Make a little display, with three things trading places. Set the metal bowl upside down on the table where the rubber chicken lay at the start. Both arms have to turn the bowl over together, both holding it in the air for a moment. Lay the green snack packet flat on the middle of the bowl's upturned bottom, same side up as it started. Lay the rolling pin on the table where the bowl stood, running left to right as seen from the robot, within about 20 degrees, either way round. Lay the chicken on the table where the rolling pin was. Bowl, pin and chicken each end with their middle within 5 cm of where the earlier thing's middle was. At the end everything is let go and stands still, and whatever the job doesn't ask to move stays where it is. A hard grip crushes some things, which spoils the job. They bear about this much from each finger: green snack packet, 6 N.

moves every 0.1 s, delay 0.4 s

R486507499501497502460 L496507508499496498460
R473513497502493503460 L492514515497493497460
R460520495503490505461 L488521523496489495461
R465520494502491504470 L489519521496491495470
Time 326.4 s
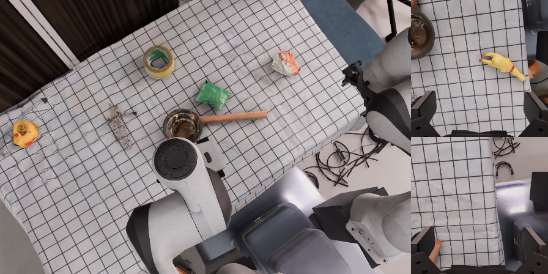C577 R597724328502600501545501411085e650639221 L486721275499600502541503409085e538639166

R464524492502490504480 L488520524496490494479
R463525493503489505489 L488520526496488494488
R458526493503488506500 L487521529496487493500
R467522493502490505500 L490517524497489495500
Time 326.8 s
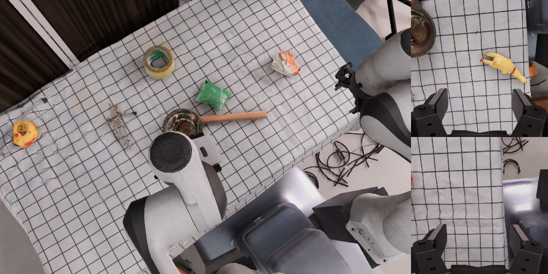C577 R591726328499600504550504413057e650638223 L484724277501600500546500411059e535636171

R466523492502490504500 L489519525497489494500
R464523493502489505500 L488520526497488494500
R458526492503488506500 L487522528496487494500
R467522493502490504500 L489518523497489495500
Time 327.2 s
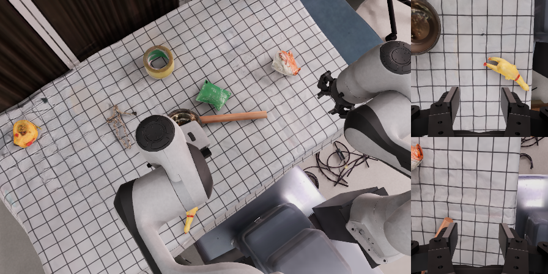C577 R580731327494600508557510419042e649636227 L481730283506600496554494416042e530632183

R466523492502490504500 L488519524497489494500
R464524493502489505500 L488520526497488494500
R458526492503488506500 L486522528496487494500
R467523493502491504500 L489518524497489495500
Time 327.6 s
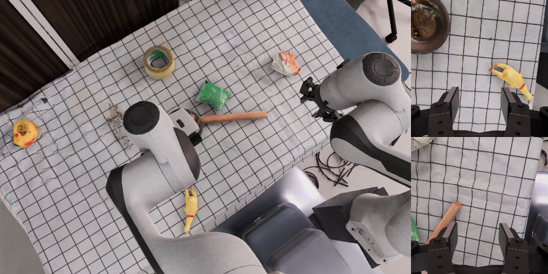C577 R570736326488599510564515425042e648634232 L478735290511599493561488422042e524631194

R466524492502490504500 L488519525496489495500
R464524493502489504500 L488520526496488494500
R458525493502488505500 L487522528496487493500
R466521494501491504500 L490518523496489494500
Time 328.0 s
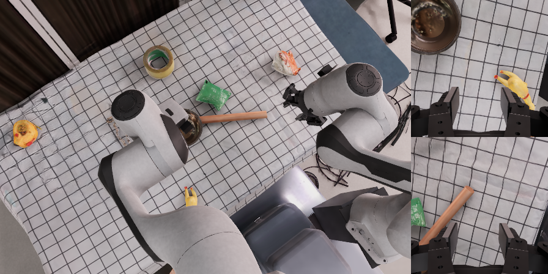C577 R560740325483598512570520431042e644633238 L475740295515598491567483428042e519631203

R464522495502490504500 L489519523496489494500
R460522496502489505500 L489519524495488494500
R455524496503488505500 L488520526495487493500
R463520496502491504500 L491516520495489494500
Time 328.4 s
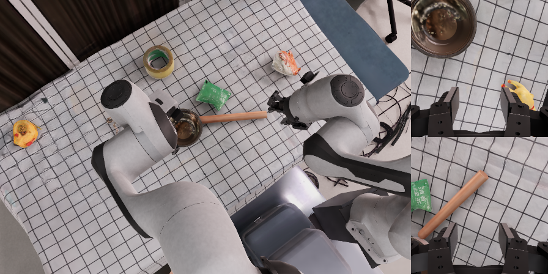C577 R549747323477597513575526439042e638631245 L471746302521597490574477436042e512633214

R462522497502491504500 L491517521495489493500
R460523497502490504500 L491518522494488492500
R455525497503488505500 L489520525494487492500
R463521498502490503500 L491516520495490493500
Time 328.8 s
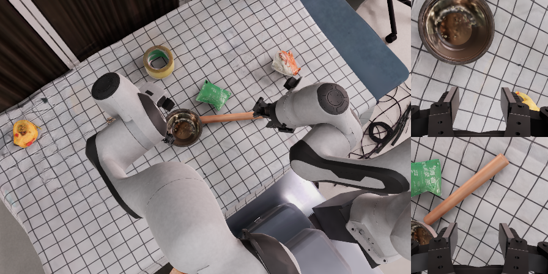C577 R539752322472595514579531448042e631631252 L468752309526596489579473445042e507636224

R462523498503490503500 L490518521494490493500
R460524499503490504500 L490518523494489493500
R457524499504489505500 L490518525494488492500
R463522498503491504500 L491516521495490493500
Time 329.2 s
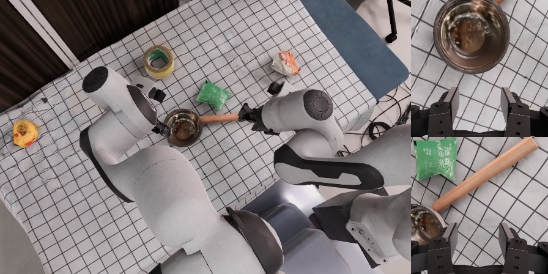C577 R528756320466593513582536456042e623632259 L465757315531594489583467454042e501641232

R466521499503492503500 L492515519495491494500
R470519500503493503500 L493513517496491494500
R473516501503493502500 L495510515496492494500
R477514502502494502500 L495508513496493495500
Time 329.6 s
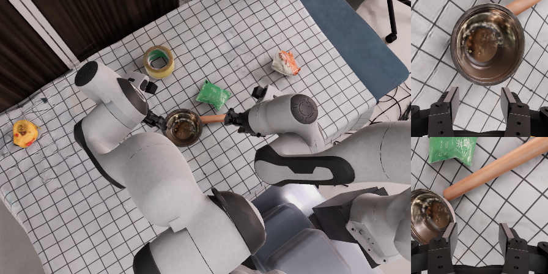C577 R518761319461591513584541465042e613634264 L461763320537592488585462463042e496646239

R481513503502495502500 L496507511496494495500
R485511503502496502500 L497505509497495496500
R487510503502497502500 L498504508497495496500
R488510502501497501500 L499504507497495496500
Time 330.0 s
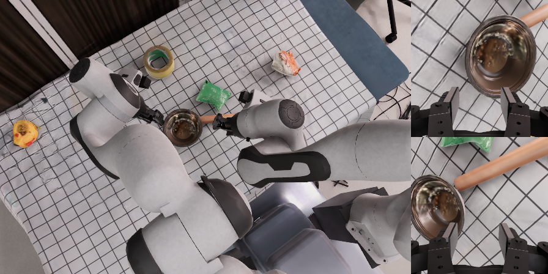C577 R510766318457590512585544472042e606637268 L459767325541591489586458470042e492652244

R488509502501497501500 L499503506498495496500
R488509502501497501500 L499504506498495496500
R491507502 L500502504498496496500
R494506502 L501501502498497497500
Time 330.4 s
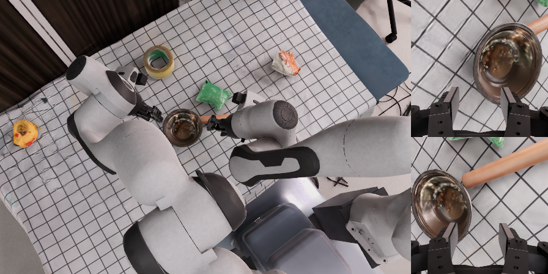C577 R506768318455589512585546476042e602639271 L458769328543590489586456474042e490655247

R497505502 L502500501498498497500
R498504502 L503499500498498497500
R498504502 L503499500498498497500
R498504501 L503499500498498497500
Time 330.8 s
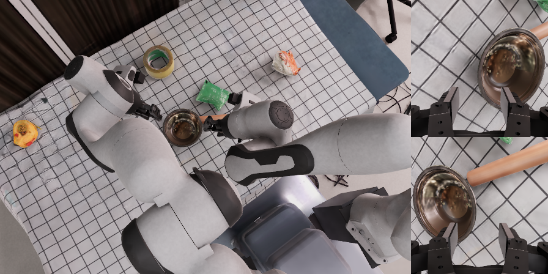C577 R503769318455588511586547478042e600640273 L457770329544589489586455477042e489657248

R499503501
R499502500
hold
hold
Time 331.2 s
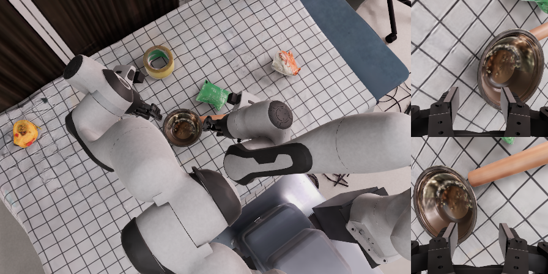C577 R503769318454588511586547479042e600641273 L457770329545589489586454478042e489657249

hold
hold
hold
R493511503 L506512499
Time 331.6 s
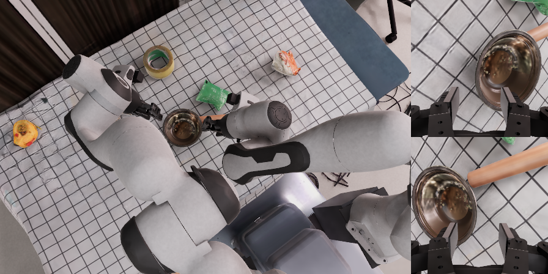C577 R503770318454588511586547479042e599642275 L457770329547588488585452479042e488658250

R486520506 L511522498
R484523506 L512525498
R483527507 L514528498
R484527506 L513527499
R485524506 L512524499502501503500
R488517504 L510517499503501503500
R489514504 L509514499503501502500
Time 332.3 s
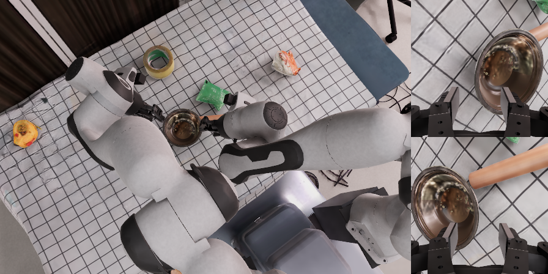C577 R500774319454588511586547479042e596644277 L459774329548587487584450480042e488660251

R491511503 L508512499503501502500
R492510503 L507512498503501502500
R492510503 L507513499503501502500
R493510503 L507513499503501502500
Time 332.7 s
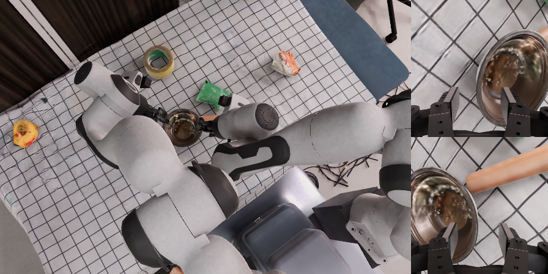C577 R497780320454588511586547478042e591649281 L462780328548587487585450481042e488661252

R493510503 L507513499503501502500
R493509502 L507511499503501502500
R495507502 L506509499503501502500
R496504501 L504506500503502502500
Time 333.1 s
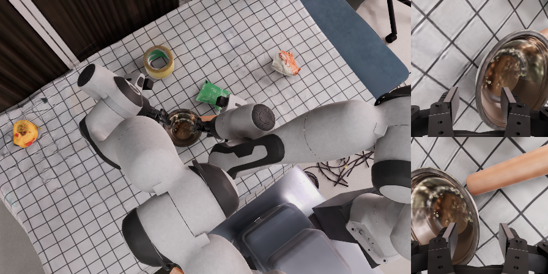C577 R495783321454588511585547478042e589651283 L463783328548587487585450481042e488661253

R497502501 L503505500503502502500
R497501501 L503504500503502502500
R498501501 L503504500503502502500
R498501501 L503503499503502502500
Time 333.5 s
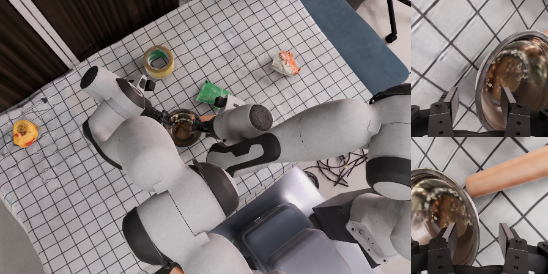C577 R494785321454588511585547477042e587653284 L464785328548587487585450482042e488662253

L502501498
L501499498
L501496498
L500495498
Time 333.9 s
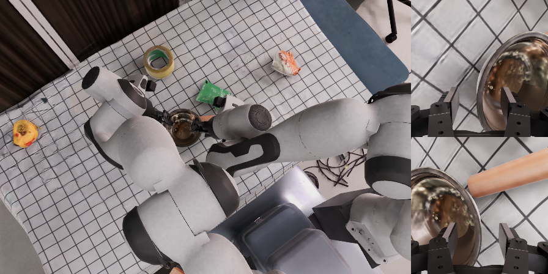C577 R493785321454588511586547479042e587653285 L465786328547587488585451480042e488662253

L500496499
L500498499
hold
hold
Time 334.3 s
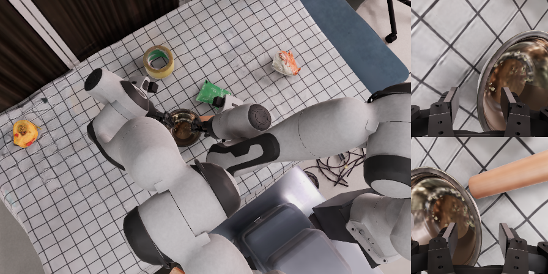C577 R493786321454588511586547480042e587653285 L465787328546588488585452479042e489661253

hold
hold
hold
hold
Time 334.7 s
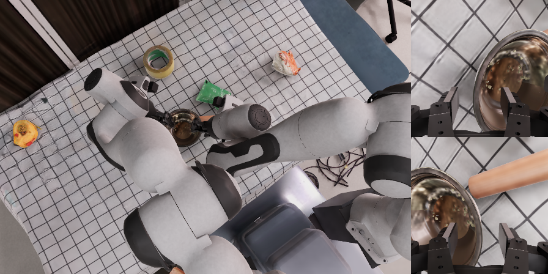C577 R493786321454588511586547479042e587653285 L465785328546588489585452478042e489660252

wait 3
R501500500500500500460 L499501501500500500460
R501500500500500500460 L499501501500500500460
R501500500500500500462 L499501501500500500462
R501500500500500500471 L499501501500500500471
R501500499500500500481 L499501501500500500480
R500500500500500500490 L500501500499500499490
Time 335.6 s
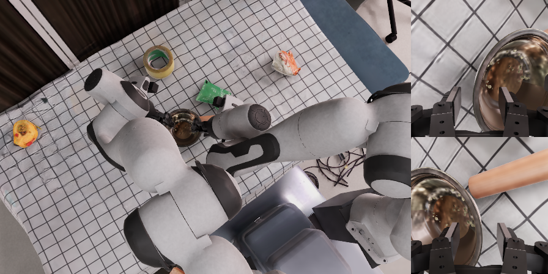C577 R493786321454588511586547479038e587653285 L465786327546588489585452479038e489660252

R500499500500500500491 L501501500499500499491
R500499500500500500491 L501500500499500499491
R500499500500500500491 L501500500499500499491
hold
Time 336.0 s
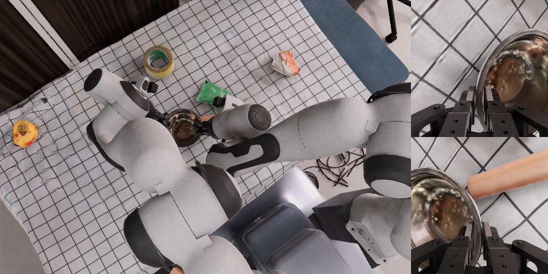C577 R493786321454588511586547479008e587653285 L465786328546588489586453478009e489660252

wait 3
R500487499 L501488500
R500475499 L501475500
R505463496492497502491 L505463493492497502491
R509454491484494504491 L509454485484494504491
R514450487477492505491 L514449479477492506491
